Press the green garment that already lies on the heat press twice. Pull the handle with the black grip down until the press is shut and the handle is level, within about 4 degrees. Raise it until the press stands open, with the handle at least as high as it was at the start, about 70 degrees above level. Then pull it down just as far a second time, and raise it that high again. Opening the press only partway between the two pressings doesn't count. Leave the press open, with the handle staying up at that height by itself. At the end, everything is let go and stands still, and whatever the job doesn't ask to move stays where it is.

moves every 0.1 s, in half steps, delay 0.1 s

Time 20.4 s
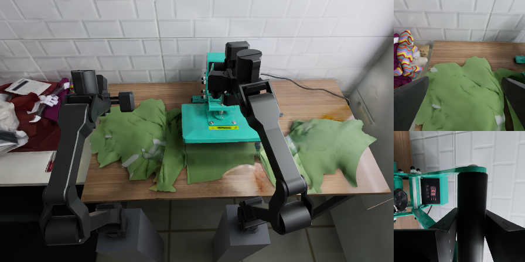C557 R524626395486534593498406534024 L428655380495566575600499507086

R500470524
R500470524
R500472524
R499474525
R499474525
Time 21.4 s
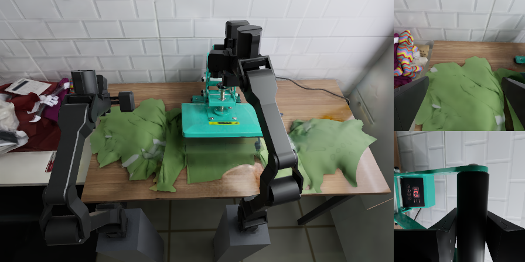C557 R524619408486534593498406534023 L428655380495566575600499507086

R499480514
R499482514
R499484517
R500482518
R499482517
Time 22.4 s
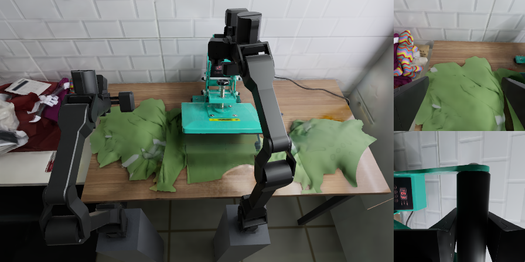C557 R524616417486534593498406534022 L428655380495566575600499507086

R500488508
R500486508
R500486508
R500488508
R498486507
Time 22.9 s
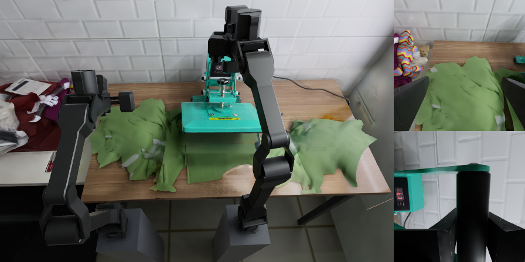C557 R524616419486534593498406534022 L428655380495566575600499507086

R497486508
R497488508
R500486508
R500488508
R500488508
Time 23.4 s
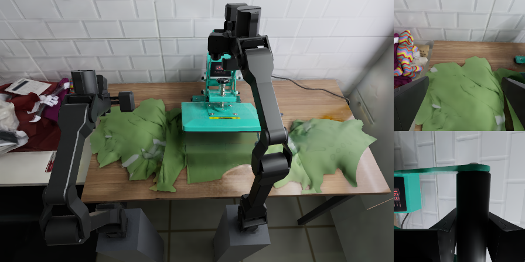C557 R524615421486534593498406534022 L428655380495566575600499507086

R500486506
R499488501
R499488499
R499490499
R500492500
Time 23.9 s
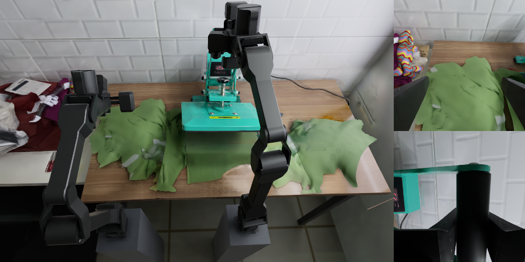C557 R524615422486534593498406534022 L428655380495566575600499507086

R497492500
R501492499
R500494500
R499494499
R499496499
R500494497
hold
R500500494
R499504490
R500506482
R498508474
R497510470
R499516472
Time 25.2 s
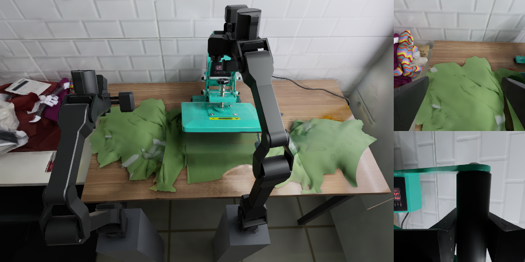C557 R524616419486532594498405532022 L428655380495566575600499507086

R497514470
R497514473
R498514474
R497514473
R499514472
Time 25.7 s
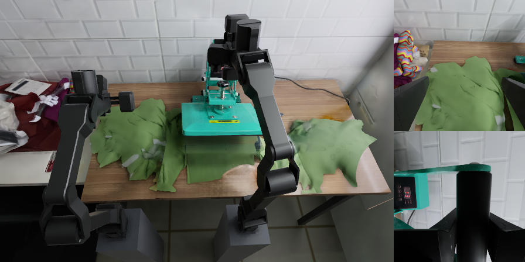C557 R524618412486532594498405532022 L428655380495566575600499507086

R498516474
R498516474
R498516474
R499516472
R498516474
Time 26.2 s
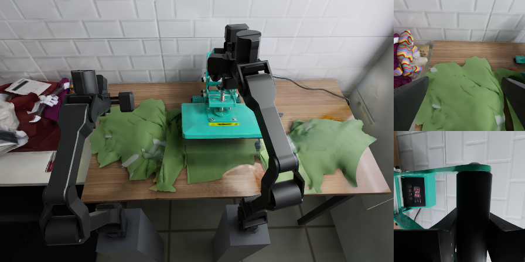C557 R524622406486532594498405532021 L428655380495566575600499507086

R497516476
R497518476
R499518472
R498516474
R498518477
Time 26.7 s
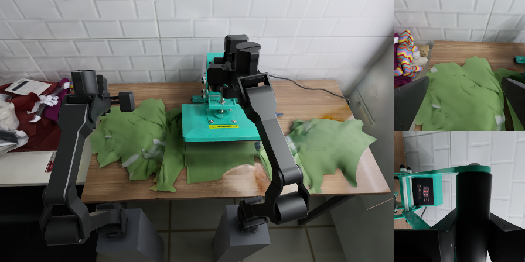C557 R524626400486532594498405532021 L428655380495566575600499507086

R497518476
R498520474
R498520477
R500520479
R498520477
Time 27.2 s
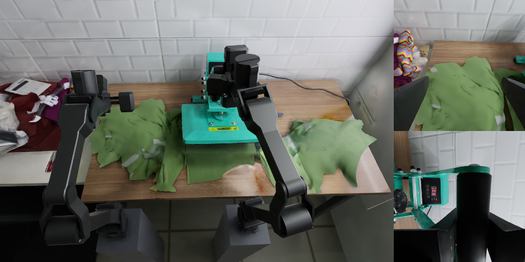C557 R524630395486532594498405532022 L428655380495566575600499507086

R498522477
R500522479
R498522480
R500524479
R498526477
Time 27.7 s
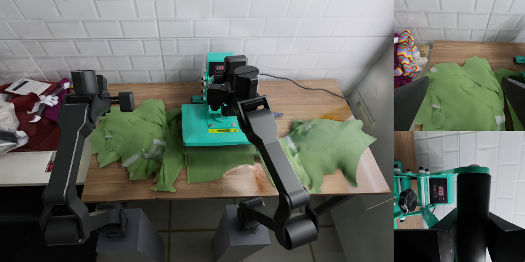C557 R524635389486531594498405531022 L428655380495566575600499507086

R500522482
R500526482
R500526482
R500528479
R500524482
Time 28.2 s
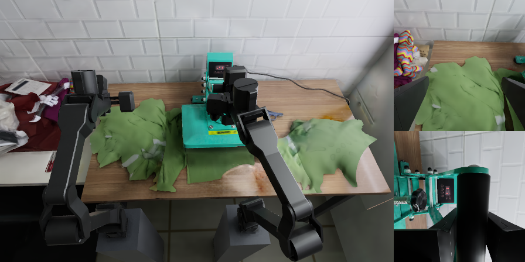C557 R523639385486531594498405531022 L428655380495566575600499507086

R498526483499500501514
R499528484499500501510
R501530483
R501532486499500499495
R501534486
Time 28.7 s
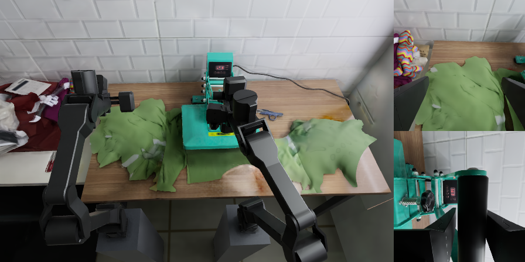C557 R523644380485530594499405530031 L428655380495566575600499507086

R501532486
R501536486
R499534487
R502534487
R501538489
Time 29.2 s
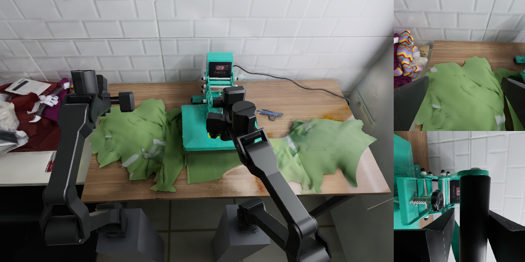C557 R523650376485529595498404529031 L428655380495566575600499507086

R502538487
R501534489
R501534489
R499536490
R502540490
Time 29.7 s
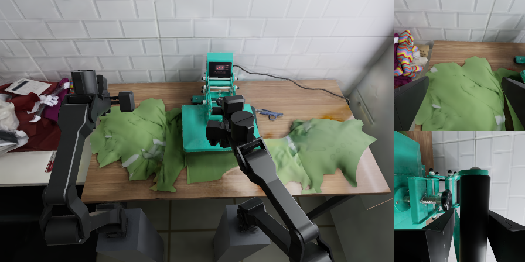C557 R523656374485529595498404529031 L428655380495566575600499507086

R502536490
R500538492
R502538493
R500542492
R502538493
